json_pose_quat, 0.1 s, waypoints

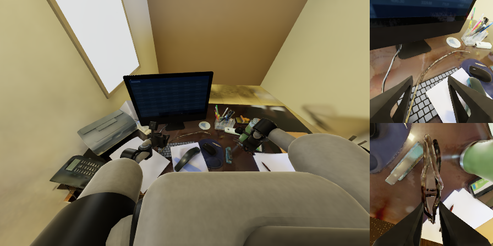R 385 -325 124, 8 -7 -99, 55 -83 10, 25. L 453 176 164, 79 -42 -45, -37 -91 21, 57. Base. Camera 62 60 678, 70 -1 -72, -1 -100 1
{"right": {"position": [0.385, -0.325, 0.124], "rotation": [0.046, 0.956, 0.287, 0.029], "gripper": 0.025}, "left": {"position": [0.453, 0.176, 0.164], "rotation": [0.187, 0.845, -0.109, 0.488], "gripper": 0.057}, "base": [0.000, 0.000, 0.000]}

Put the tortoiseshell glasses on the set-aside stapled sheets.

{"right": {"position": [0.324, -0.413, 0.121], "rotation": [0.066, 0.970, 0.232, 0.032], "gripper": 0.008}, "left": {"position": [0.452, 0.176, 0.164], "rotation": [0.193, 0.841, -0.108, 0.493], "gripper": 0.059}, "base": [0.000, 0.000, 0.001]}
